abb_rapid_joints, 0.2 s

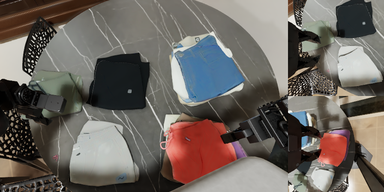R joints -151 -75 149 -137 18 -47 60, 266 -227 246, 9 12 -99, -28 96 9, 45. L joints -102 74 -118 -103 2 14 -63, 452 391 138, 9 -3 -100, -96 28 -10, 46. Camera 164 62 844, 41 -5 -91, -12 -99 0
T_ROB_R: MoveAbsJ [-150.9,-74.6,149.1,-136.9,18.2,-46.9,59.8], vmax, fine, tool0;
T_ROB_R: g_MoveTo 45.1;
T_ROB_L: MoveAbsJ [-101.6,73.9,-117.5,-103.1,1.7,14.3,-63.1], vmax, fine, tool0;
T_ROB_L: g_MoveTo 46.3;

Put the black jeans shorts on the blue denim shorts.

T_ROB_R: g_MoveTo 45.8;
T_ROB_L: MoveAbsJ [-102.0,74.6,-117.5,-102.8,1.4,13.3,-63.5], vmax, fine, tool0;
T_ROB_L: g_MoveTo 46.0;
